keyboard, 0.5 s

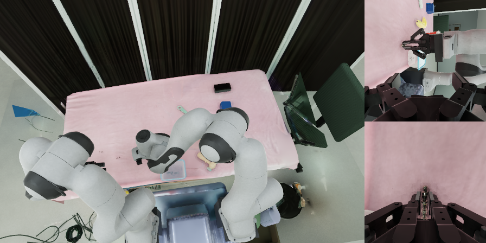R -194 1218 400, 1 100 -4, -32 4 95, 11. L -423 1077 325, 96 25 16, 24 -97 3, 85. Camera 1243, -2 88 48, 100 2 0

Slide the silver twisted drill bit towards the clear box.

R> a28 r19 s38 k2 e1 x11
